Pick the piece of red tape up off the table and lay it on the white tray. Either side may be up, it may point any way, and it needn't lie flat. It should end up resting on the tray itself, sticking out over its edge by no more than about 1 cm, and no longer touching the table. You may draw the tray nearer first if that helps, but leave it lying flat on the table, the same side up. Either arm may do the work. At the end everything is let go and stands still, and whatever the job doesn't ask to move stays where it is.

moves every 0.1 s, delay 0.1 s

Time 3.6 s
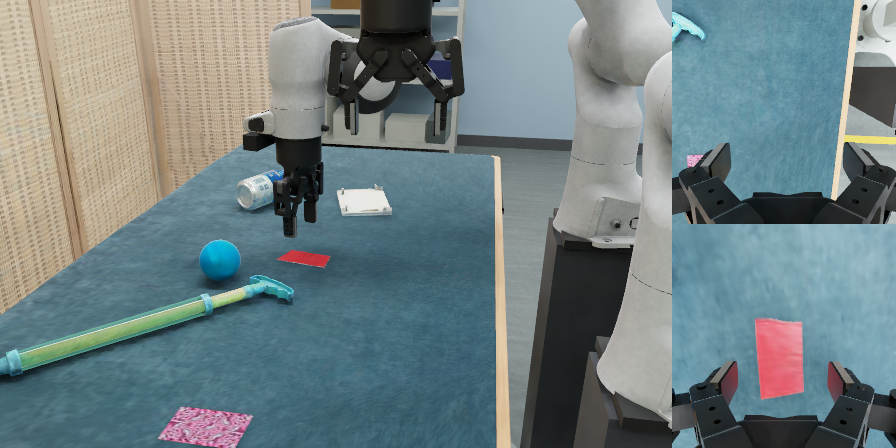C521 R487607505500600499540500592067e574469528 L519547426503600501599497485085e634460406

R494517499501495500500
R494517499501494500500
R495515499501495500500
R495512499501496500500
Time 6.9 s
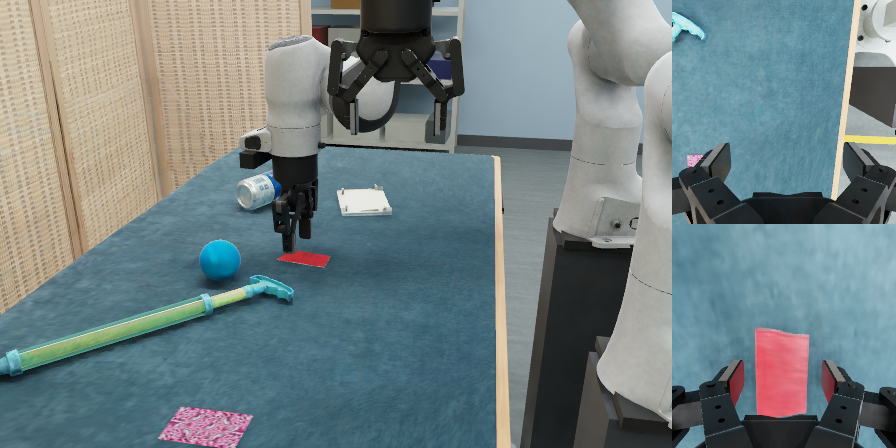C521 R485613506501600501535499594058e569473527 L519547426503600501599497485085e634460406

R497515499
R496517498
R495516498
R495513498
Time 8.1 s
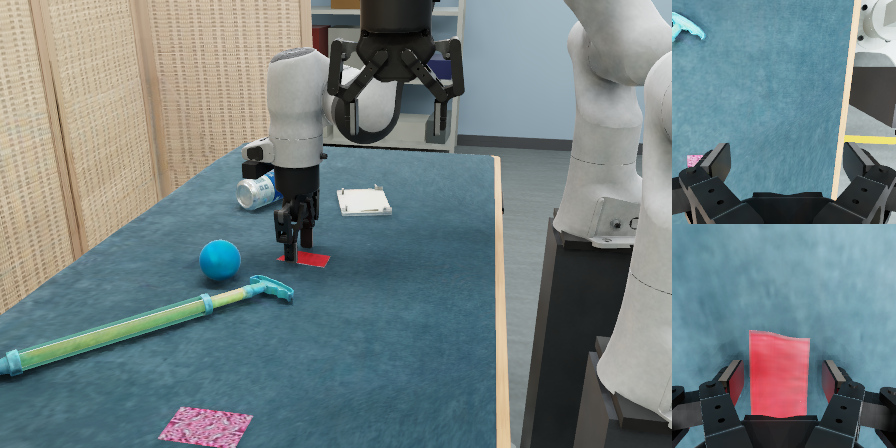C521 R485618506500600501535499594058e567475527 L519547426503600501599497485085e634460406

R497499499
R499498500
hold
hold
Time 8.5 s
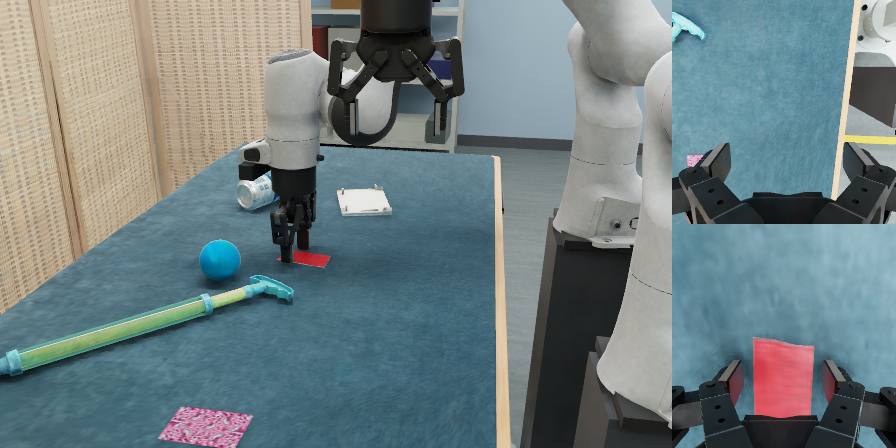C521 R484618505500600500535500594058e566476527 L519547426503600501599497485085e634460406

R502499500
R502499500
R502499500
R502499500
R502499500
R502499500
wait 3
R501499500500501500494
R501500500500501500494
R501500500500501500495
hold
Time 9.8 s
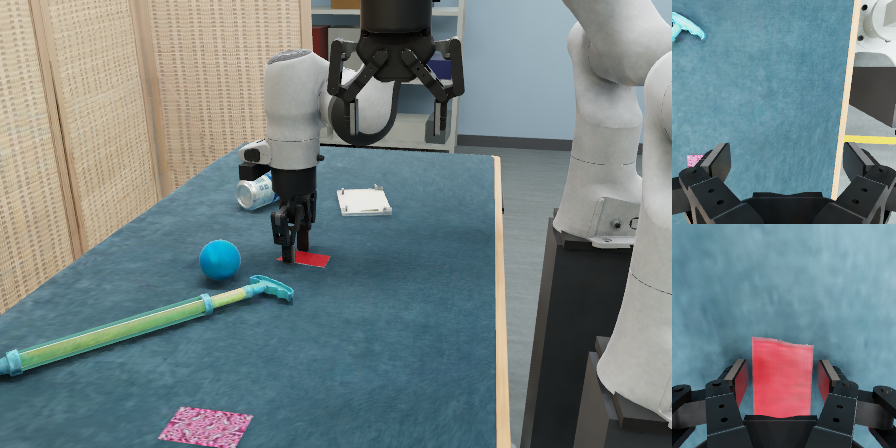C521 R484618505500600500535499594052e566476527 L519547426503600501599497485085e634460406

hold
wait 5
R501513500
R501515500
R500515500500500500493
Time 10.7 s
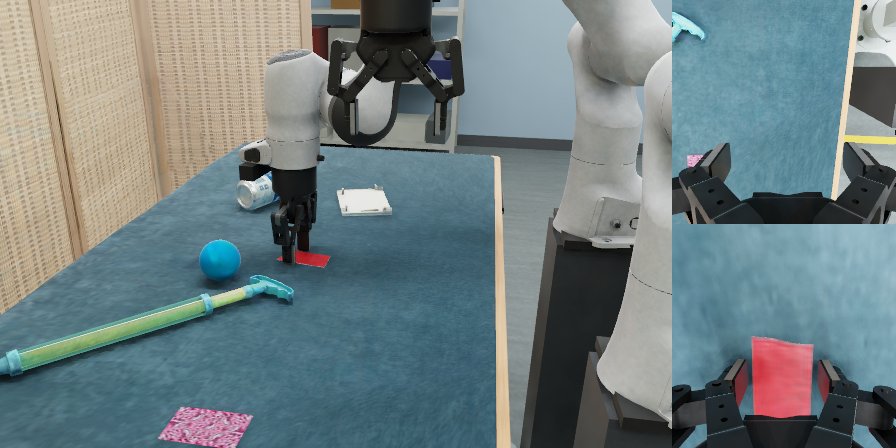C521 R485618505500600501536499593052e566476527 L519547426503600501599497485085e634460406

R500515500500500500493
R500514500500500500487
R502510503500500499493e495505501
R502510503500500499460
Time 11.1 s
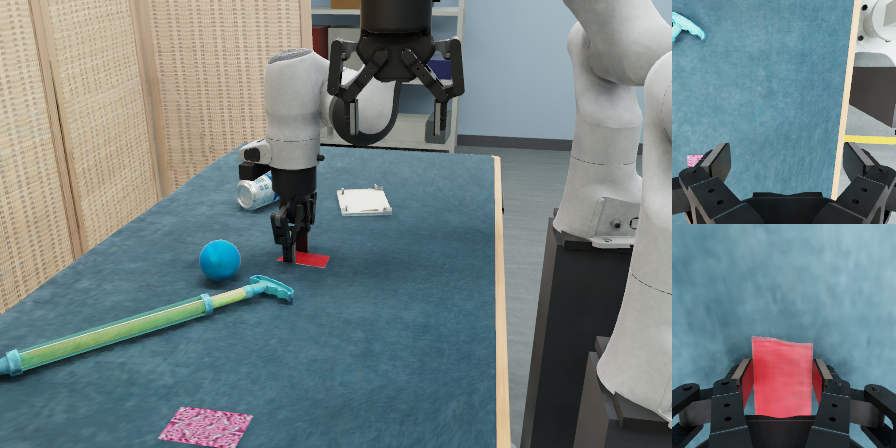C521 R484618505500600501536500593042e566476527 L519547426503600501599497485085e634460406

R502510504500500499460
R502510504500500499460
R502510504500500499460
R502510504
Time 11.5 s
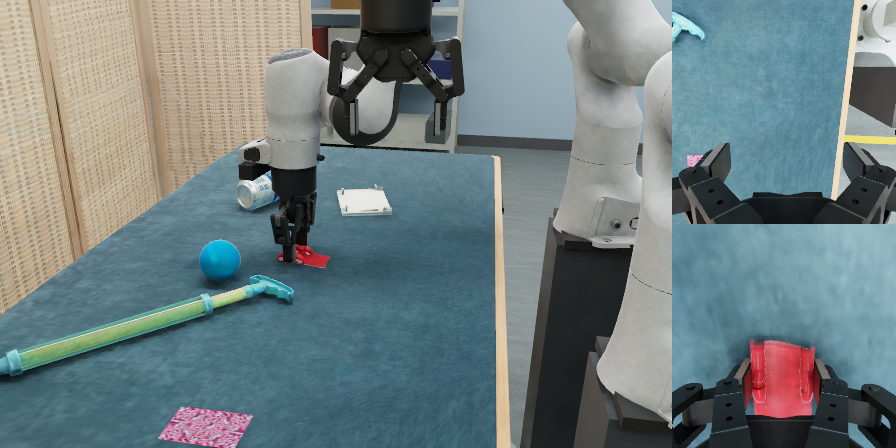C521 R484618505500600501536499593042e567475527 L519547426503600501599497485085e634460406

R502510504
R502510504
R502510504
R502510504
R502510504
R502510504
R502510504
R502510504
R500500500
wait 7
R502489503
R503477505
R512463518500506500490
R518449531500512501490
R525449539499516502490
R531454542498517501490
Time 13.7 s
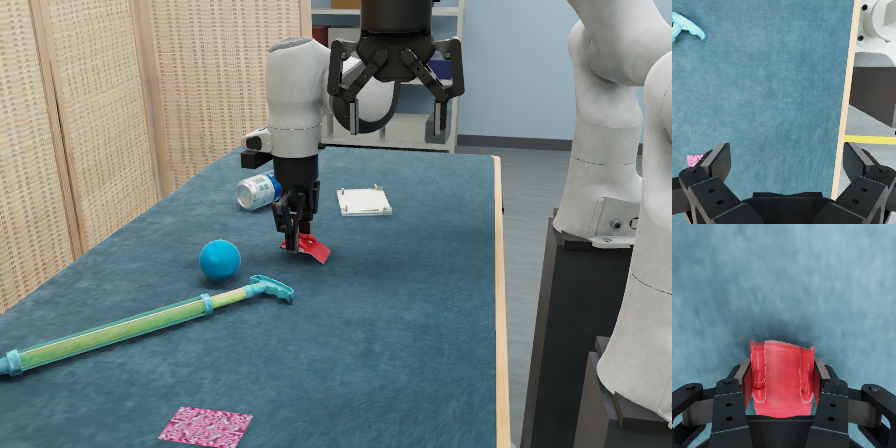C521 R486612510501600502541498591042e570472528 L519547426503600501599497485085e634460406

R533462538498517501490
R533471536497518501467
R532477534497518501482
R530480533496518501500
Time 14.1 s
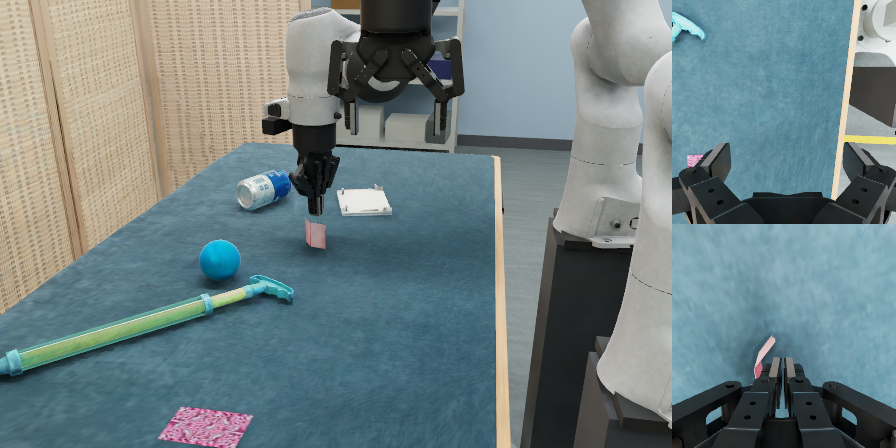C521 R495603525501600504557496582001e581464532 L519547426503600501599497485085e634460406

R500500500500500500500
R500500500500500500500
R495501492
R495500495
